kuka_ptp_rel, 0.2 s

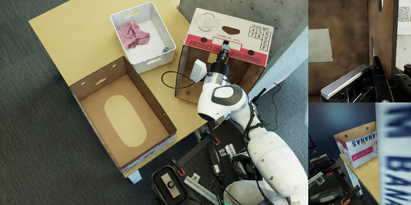R joints -40 -23 23 -136 -111 140 -141, 551 -258 560, 57 -82 -3, 1 -3 100, 5. Camera 241 366 1509, 28 -22 -93, -61 -79 1

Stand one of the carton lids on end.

PTP_REL {A1 -0.05, A2 0.06, A3 0.23, A4 -0.12, A5 0.15, A6 -0.43, A7 0.09}
GRIP(0.0)
